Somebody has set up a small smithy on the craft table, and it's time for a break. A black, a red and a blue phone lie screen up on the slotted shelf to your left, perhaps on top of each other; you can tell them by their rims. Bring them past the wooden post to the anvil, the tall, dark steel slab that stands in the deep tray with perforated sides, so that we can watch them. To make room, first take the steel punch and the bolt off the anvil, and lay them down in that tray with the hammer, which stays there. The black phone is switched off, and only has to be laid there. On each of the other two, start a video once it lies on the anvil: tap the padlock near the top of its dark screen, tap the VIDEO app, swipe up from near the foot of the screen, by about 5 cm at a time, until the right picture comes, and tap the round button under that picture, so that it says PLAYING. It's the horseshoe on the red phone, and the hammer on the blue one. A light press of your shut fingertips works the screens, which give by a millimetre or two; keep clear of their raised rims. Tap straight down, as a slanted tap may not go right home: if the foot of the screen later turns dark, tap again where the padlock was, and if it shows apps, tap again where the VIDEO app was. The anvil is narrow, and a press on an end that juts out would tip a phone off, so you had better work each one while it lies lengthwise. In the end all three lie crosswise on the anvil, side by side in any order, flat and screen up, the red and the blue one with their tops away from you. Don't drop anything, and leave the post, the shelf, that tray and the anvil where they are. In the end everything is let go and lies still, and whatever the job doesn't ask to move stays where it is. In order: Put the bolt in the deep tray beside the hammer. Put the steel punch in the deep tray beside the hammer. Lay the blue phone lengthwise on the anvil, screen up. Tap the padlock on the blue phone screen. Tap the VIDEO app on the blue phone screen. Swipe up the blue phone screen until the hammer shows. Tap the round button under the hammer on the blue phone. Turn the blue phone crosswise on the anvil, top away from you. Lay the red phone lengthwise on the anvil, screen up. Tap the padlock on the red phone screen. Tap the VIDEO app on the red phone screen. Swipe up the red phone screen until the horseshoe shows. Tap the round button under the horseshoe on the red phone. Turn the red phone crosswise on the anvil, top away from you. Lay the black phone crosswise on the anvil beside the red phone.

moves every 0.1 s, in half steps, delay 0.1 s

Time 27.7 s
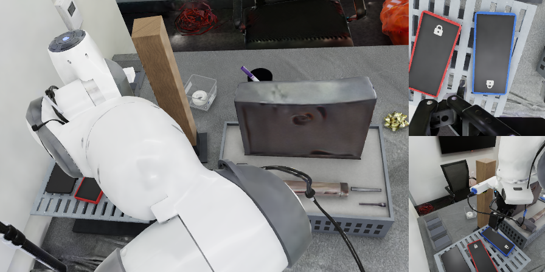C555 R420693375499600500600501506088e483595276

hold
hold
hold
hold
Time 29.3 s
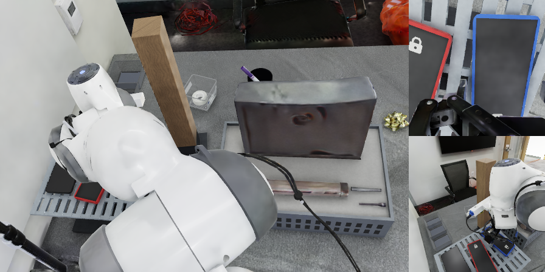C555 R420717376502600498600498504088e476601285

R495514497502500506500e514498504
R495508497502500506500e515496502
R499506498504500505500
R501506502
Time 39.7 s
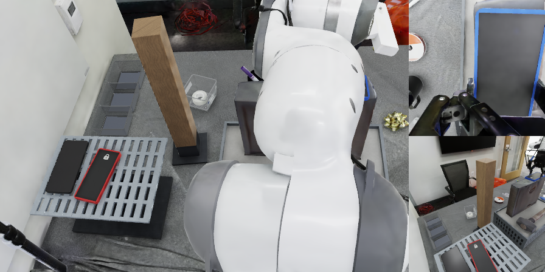C555 R541682398500600499491499400071e505597285

R500502500501500502510
R500482500500500500510
R499462498
R496444498
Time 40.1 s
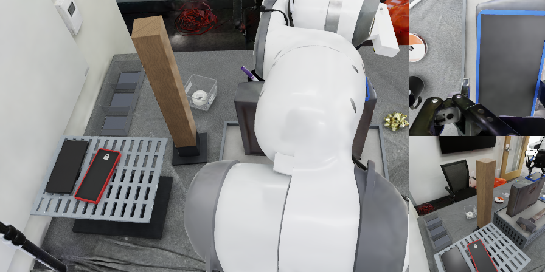C555 R542682398500600500490500400081e505597285

R496432495
R495438491497500500460
R495450488496500501460
R485470489494500500460
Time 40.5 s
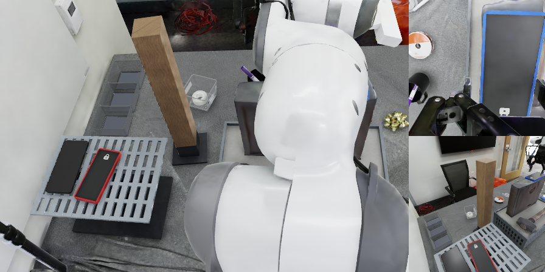C555 R542675400500600502491502400072e505597284

R474484488492500497460
R464492492493500495460
R458494492492500494460
R457494490492500491465
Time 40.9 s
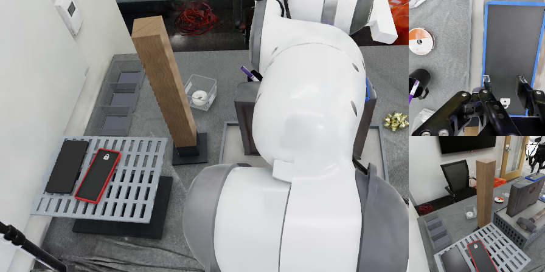C555 R538674401500600503491503400031e505597284

R460496487492500488475
R464498486492500488486
R466498485494500490500
R478504484495502491500
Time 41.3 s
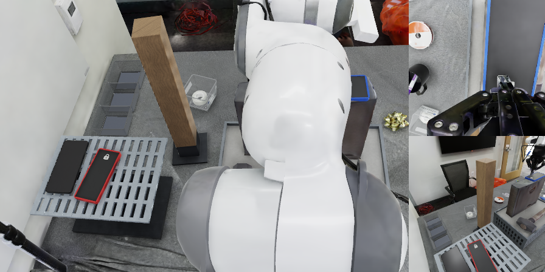C555 R531675402502600502492502400001e503597284

R491510484495502491500
R502514485496502493500
R505518485496500493500
R505520488496500493500
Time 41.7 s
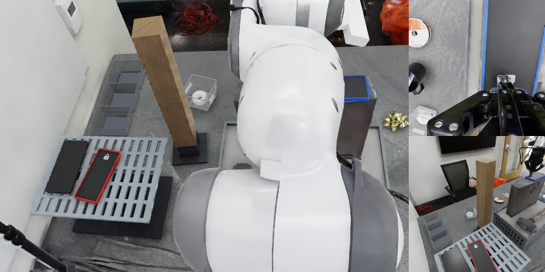C555 R529677401502600500491501400001e502597284

R506520489498500491500
R505514490499500493500
R505514488496500493500
R505514488496500493500
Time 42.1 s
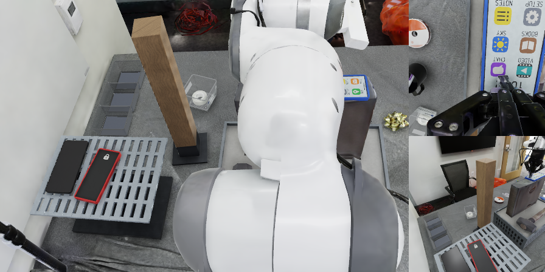C555 R529679401502600501491501400001e502597284

R505514488496500493500
R505492488496500493500
R505472488496500493500
R514450485496500495500
R522428483497500500500
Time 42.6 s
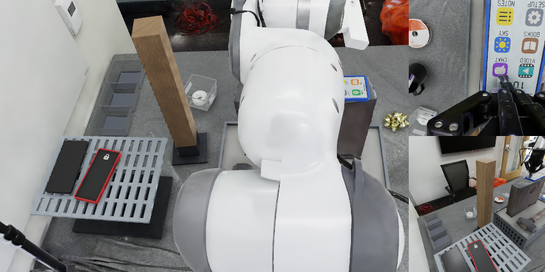C555 R529678401502600501491502400001e503596284

R528424478494500502500
R533430477494500505500
R523452480495498504500
R511472485494496502500
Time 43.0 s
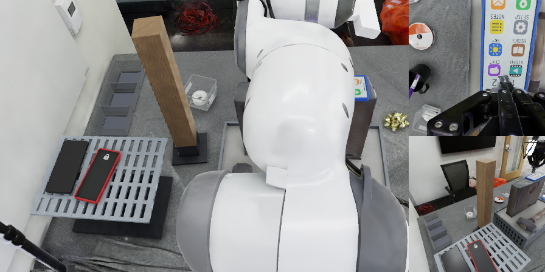C555 R533670400501600502489503401001e504596282

R502484487493496501500
R497488487493494501500
R498488489493494501500
R498488489493496501500
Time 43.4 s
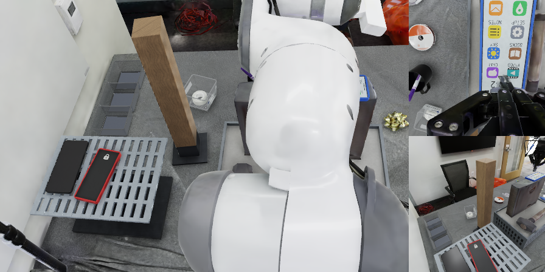C555 R534668400501600502489502401001e504596282

R499490493496496501500
R500492497
hold
hold
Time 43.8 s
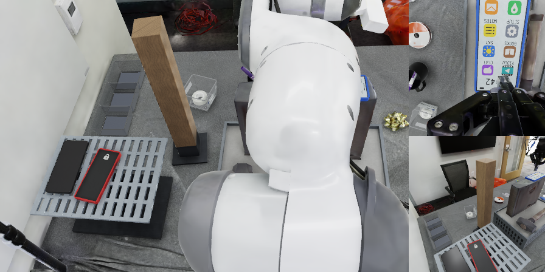C555 R533667398500600500491500400001e504596282

R500504503
R500504503
R500504503
hold
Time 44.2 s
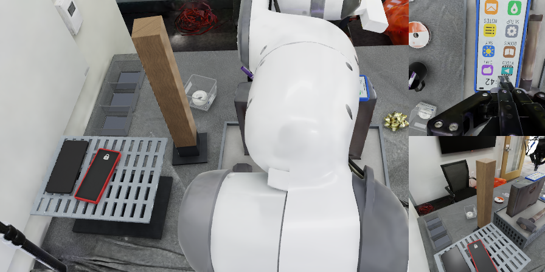C555 R533667398500600500491500400001e504596282

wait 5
R498516491
R496532480
R495544473
R492552467
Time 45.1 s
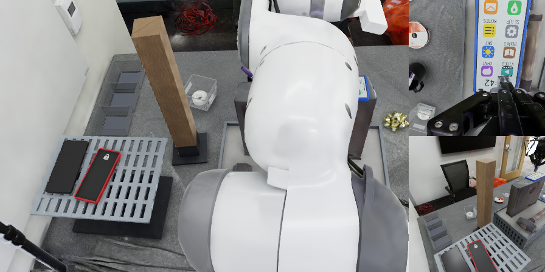C555 R533669398500600499491499400001e504596283

R492546470
R493536474
R496530480
R498526483
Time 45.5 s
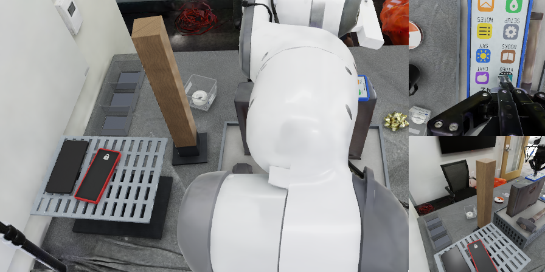C555 R533676396499600498491498400001e504596282

R498526486
R498528486
R498520486
R498516486
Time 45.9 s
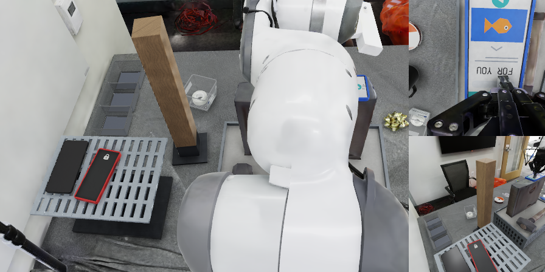C555 R533679396499600499491499400001e504595281

R497516487
R497516487
R498494486
R498472486
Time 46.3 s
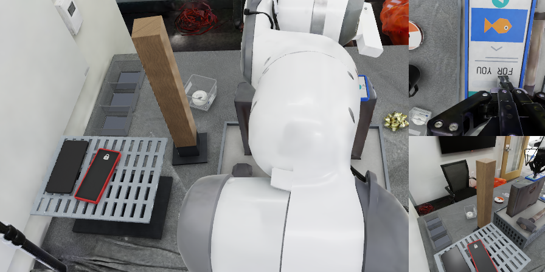C555 R533679396499600500491500400001e504595280

R511464491500502503500
R524458495499502508500
R551462501500502521500
R569468509501500534500
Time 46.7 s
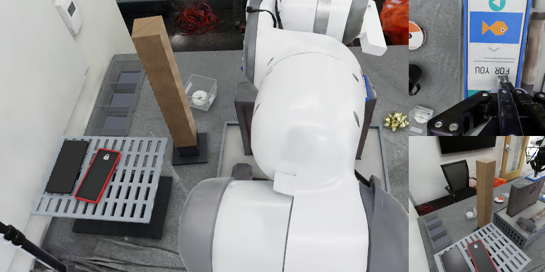C555 R534676395497600501490501400001e505595280

R573476516501498534500
R569484522499498530500
R541492523497498518500
R516496521496496511500
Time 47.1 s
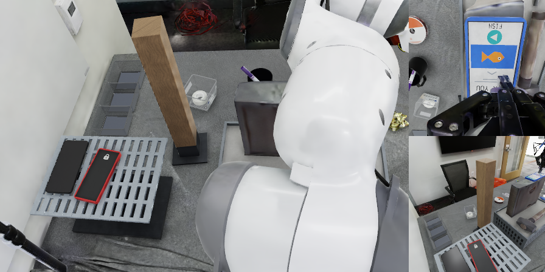C555 R545673395481598504489502401001e508596283

R500496518497496505500
R493494514497496503500
R495492510
R495490507
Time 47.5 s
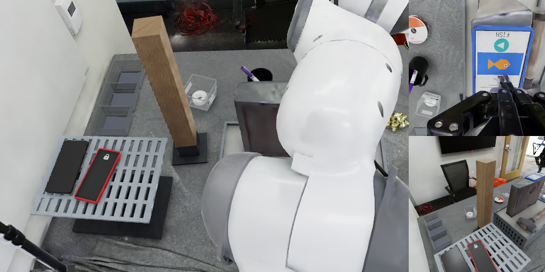C555 R546673396479598503489501401001e509598286

R497492505
R501496504
hold
hold
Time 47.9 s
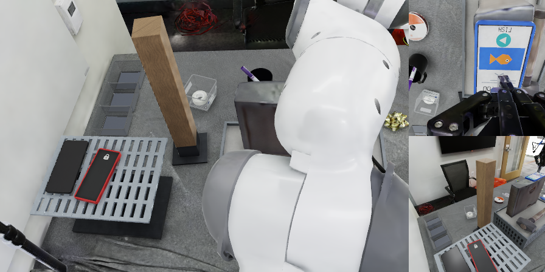C555 R545672397478598502491500400001e509599288

hold
hold
hold
hold
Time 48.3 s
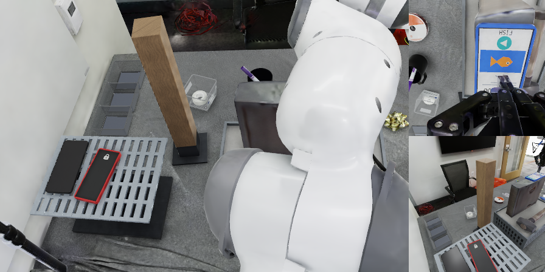C555 R546672397478598502491500400001e509599288

hold
R513502497
R529504496
R546508494
R556510494
R555512497
R551512498
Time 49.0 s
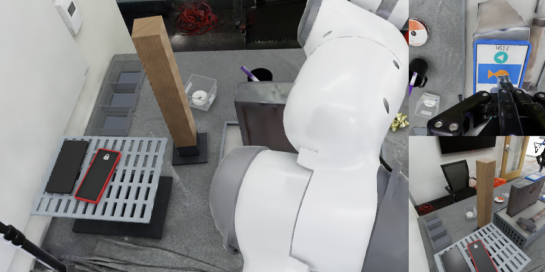C555 R552673396478597502490500400001e511600289

R535518501
R518522503
R508526503
R504528505
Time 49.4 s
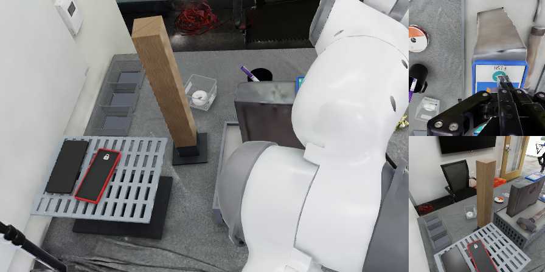C555 R557675396477597502491500400001e512601291

R504530505
R505532503
R505524503
R505518503
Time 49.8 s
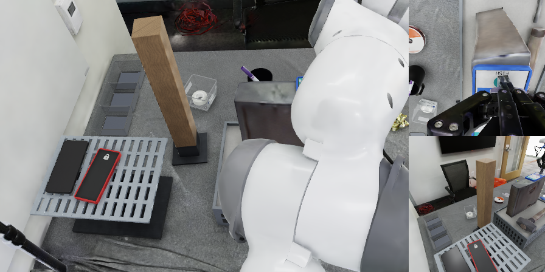C555 R556678396477597500491498400001e512602292

R495518504
R486518505
R463518506
R441518509
R427520508
R422520505
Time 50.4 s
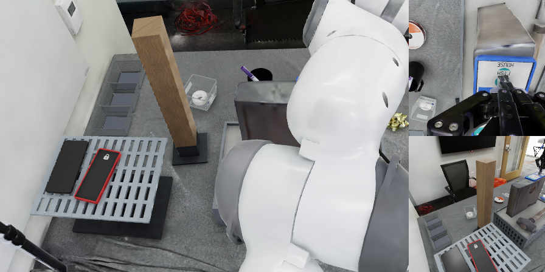C555 R552678397477597500493499400001e511601292

R432520501503506497500
R445520498502506496500
R468520494502508496500
R485520492502508496500
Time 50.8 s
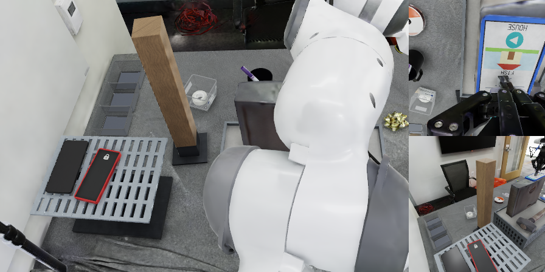C555 R542678399476597501494499400001e509600290

R496492490500508494500
R502466490500506494500
R519460489500506494500
R536456487500506494500
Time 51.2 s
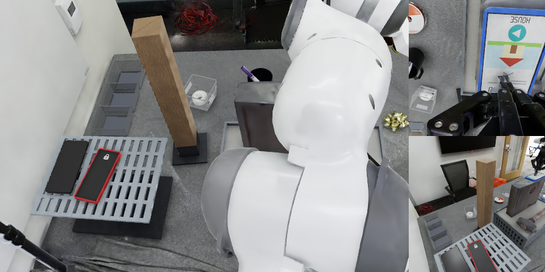C555 R541677399475597502493500400001e509600289

R535470485498506494500
R528484486496506495500
R515494487496504495500
R508500491496504495500
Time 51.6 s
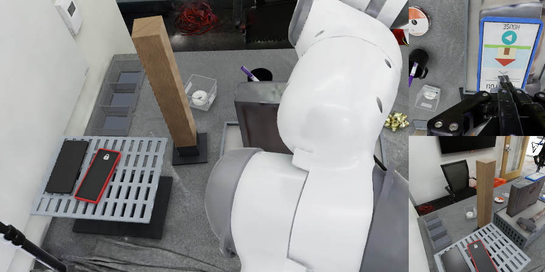C555 R545672398476597503492501400001e510599289

R506500492496502495500
R506500492496502495500
R506500492498502494500
R506500495498504494500
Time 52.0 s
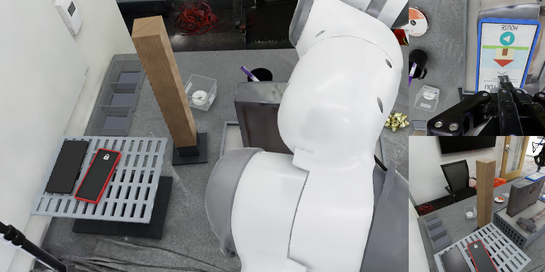C555 R545672398476597502492500400001e510599289

R502500496
hold
hold
hold
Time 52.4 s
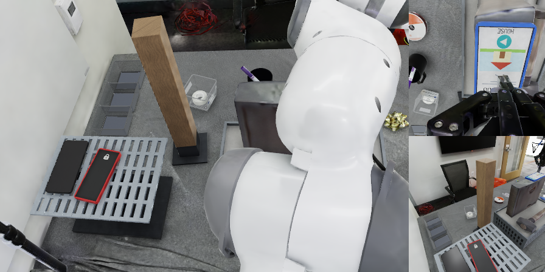C555 R545672397478598501491499400001e509599289

hold
hold
hold
hold
hold
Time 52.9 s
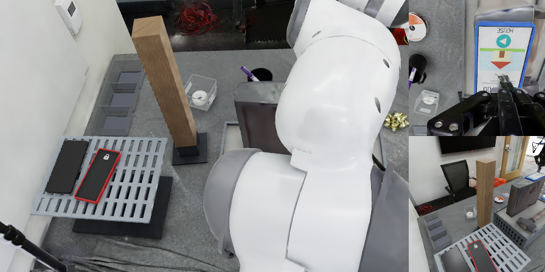C555 R546672397478598501490499400001e509599288

hold
hold
hold
hold
hold
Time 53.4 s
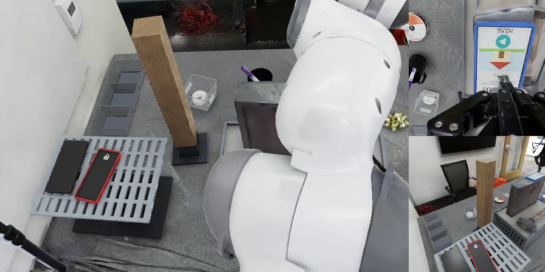C555 R545672397478598502490500400001e509599288

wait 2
R516502500
R531506499
R550508496
R563512496
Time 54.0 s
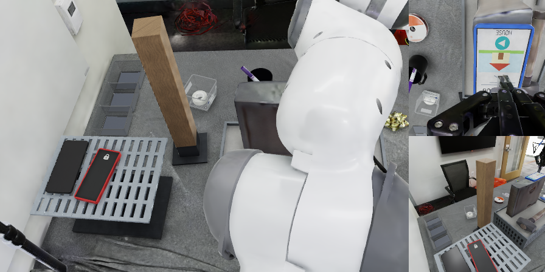C555 R547672397478598502489500401001e509599288

R564514497
R561516503
R542522508500494503500
R526526514500494503500
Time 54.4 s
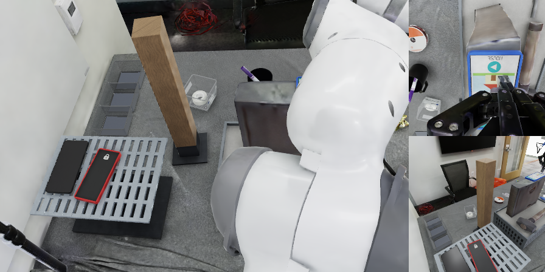C555 R555673394479598502488500401001e511599288

R513528518501494502500
R510530520503494503500
R507532517503494503500
R505534514503494503500
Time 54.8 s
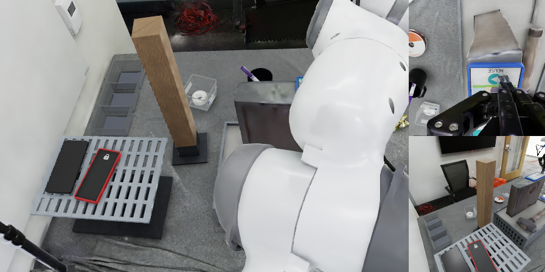C555 R557677394480598501488499401001e511600289

R503526513504494505500
R501518513502494506500
R491516514502496506500
R482516516502496506500
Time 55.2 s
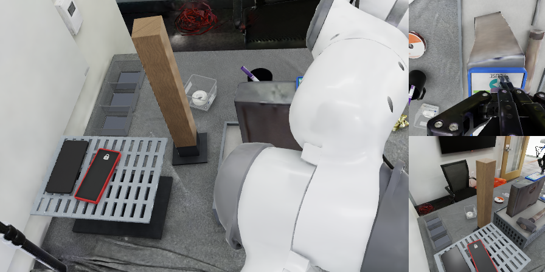C555 R557678394480598501488499401001e511600290

R462516517502496506500
R444516518502496506500
R434516518502498506500
R431516515
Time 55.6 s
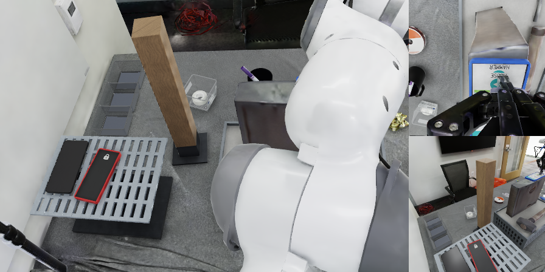C555 R553678395480598501490499400001e510600290

R440516513
R450518509
R468518506
R483516505
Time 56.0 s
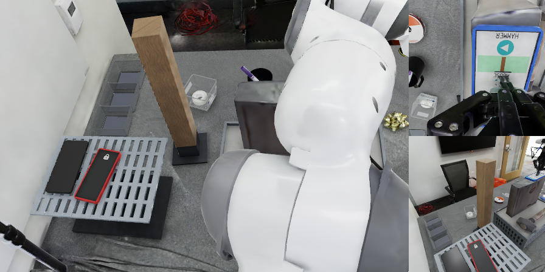C555 R544678397479598502491500400001e509599288

R489494502
R489470502
R501460502497500481500
R516454500494500463500
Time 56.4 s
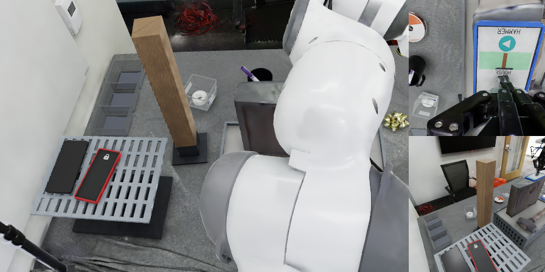C555 R544677397480598502490501400001e508598287

R514462501495500467500
R505476506498500480500
R505490506499502493500
R511498504
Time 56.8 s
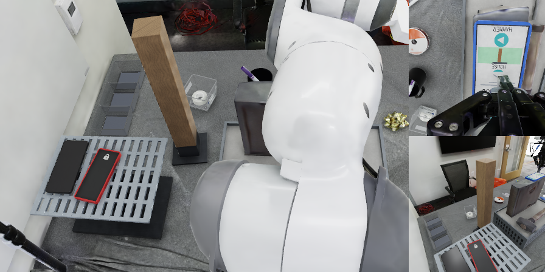C555 R545672397494600501491500400001e506597284

R511500504
R511500504
R508500503
R507500505
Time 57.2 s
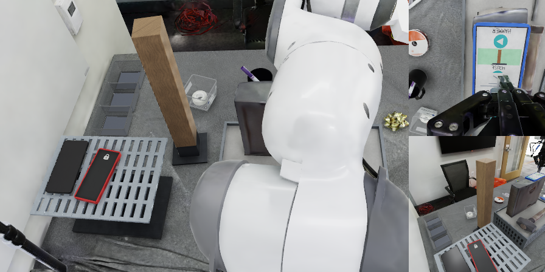C555 R545672397494600501490500400001e506597284

R504500505
R502500506
R501500504
hold
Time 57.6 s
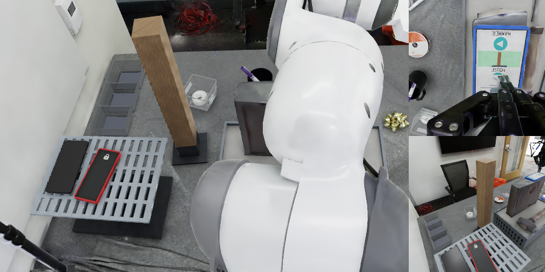C555 R546672397495600501490500401001e506597285

hold
hold
hold
hold
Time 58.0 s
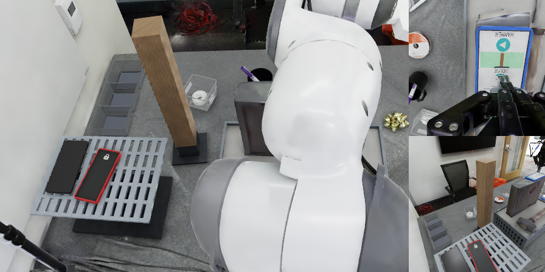C555 R546672398495600501490500401001e506597285

R497498497
hold
hold
hold
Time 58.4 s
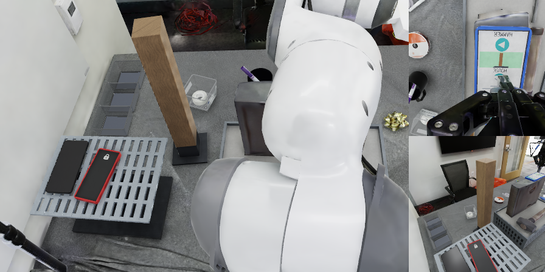C555 R546672397495600500490500401001e506597285

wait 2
R517506498
R534510497
R549514495
R553516496
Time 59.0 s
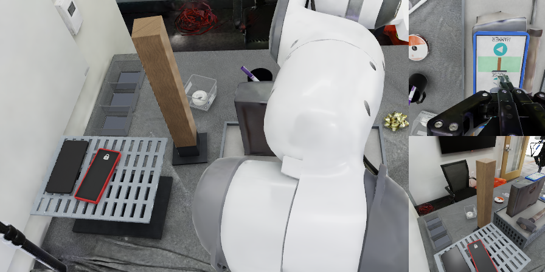C555 R549672396495600500489499401001e507598286

R538520501503494500500
R521524506503494500500
R508528509504494502500
R502530511504494502500
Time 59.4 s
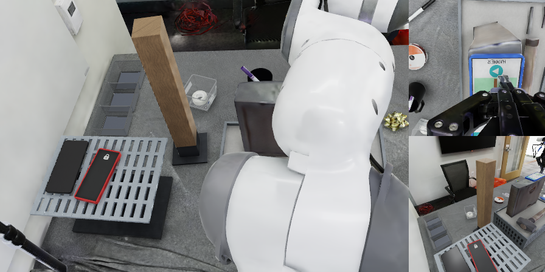C555 R554675395495600498488498401001e508598287

R501532510506494500500
R501534510507494502500
R499526508507494502500
R497518505507494502500
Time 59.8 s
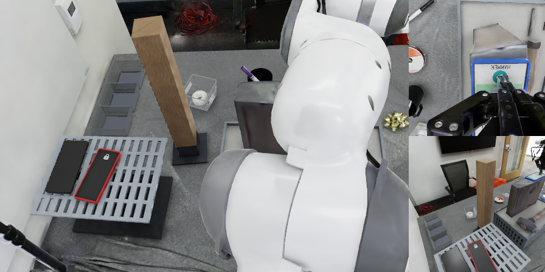C555 R555679396496600497488497401001e508599289

R497512505508494503500
R497512505508494503500
R497488505508494503500
R495464504508494503500
R481460503506496500540
